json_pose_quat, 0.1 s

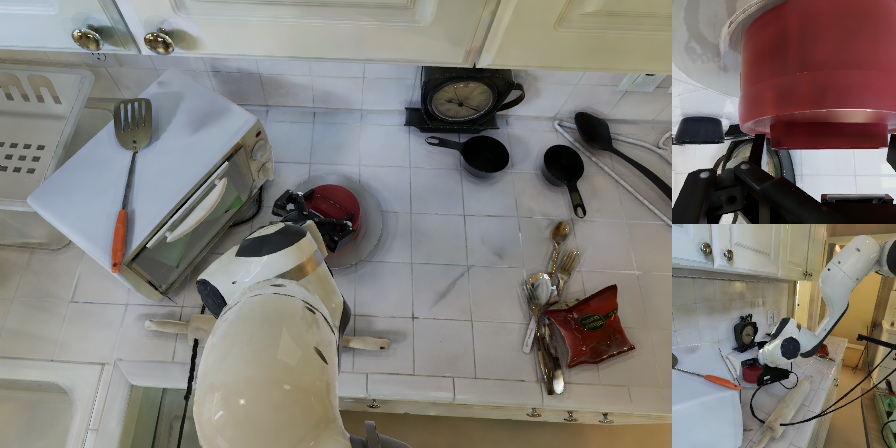R 666 -4 79, 65 -53 -54, 63 78 0, 87. Camera 261 16 887, 41 -3 -91, -8 -100 -1
{"arm": {"position": [0.666, -0.004, 0.079], "rotation": [0.451, 0.293, 0.828, -0.161], "gripper": 0.087}}

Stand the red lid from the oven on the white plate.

{"arm": {"position": [0.651, -0.001, 0.130], "rotation": [0.448, 0.292, 0.829, -0.161]}}
